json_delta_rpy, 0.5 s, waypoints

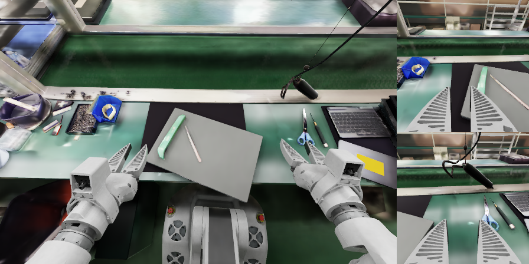R 368 -218 70, 85 -3 -53, -3 -100 1, 68. L 305 283 108, 85 0 -53, 0 -100 0, 42. Base. Camera 144 77 554, 46 5 -89, 7 -100 -1

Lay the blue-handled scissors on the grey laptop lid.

{"right": {"position": {"x": 24.1, "y": -71.7, "z": -24.2}, "rotation": {"roll": 0.4, "pitch": -0.2, "yaw": -8.0}, "grip": 0.65}, "left": {"position": {"x": -0.1, "y": 0.0, "z": 0.0}}, "base": {"forward": -0.3, "left": 0.0, "turn_left": 0.0}}
